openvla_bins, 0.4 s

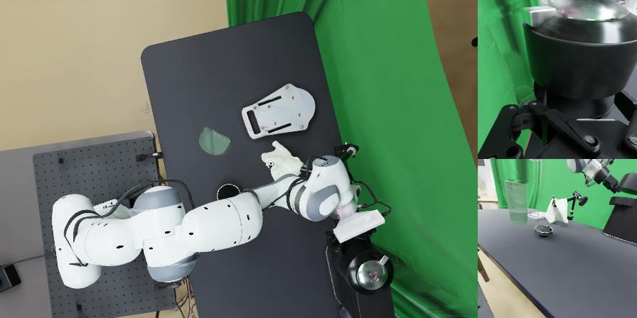R 363 282 1104, 38 81 44, -91 42 3, 84. Camera 1379, 0 -4 -100

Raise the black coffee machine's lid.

133 146 85 131 137 132 255
